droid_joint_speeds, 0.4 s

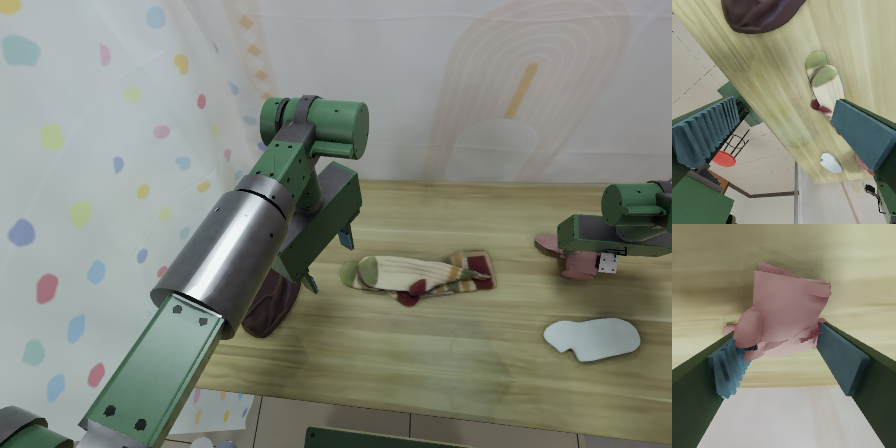R joints 36 105 -90 -84 12 -32 5, 552 -337 59, 18 -1 -98, 4 100 0, 54. L joints 128 -115 -91 -66 155 82 -69, 431 121 231, -16 -6 -99, 85 -51 -10, 86. Camera 221 16 817, 42 15 -89, 11 -99 -12

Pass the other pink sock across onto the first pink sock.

[-0.03, 0.00, -0.02, 0.04, 0.02, 0.00, -0.02, 0.42, 0.00, 0.00, 0.00, 0.00, 0.00, 0.00, 0.00, 0.00]
